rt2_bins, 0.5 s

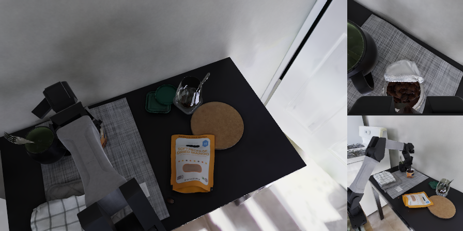R 527 106 98, 47 13 -87, 51 -84 15, 10. Camera 152 -6 780, 44 -18 -88, -37 -93 0

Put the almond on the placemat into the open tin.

0 133 131 110 129 126 121 230
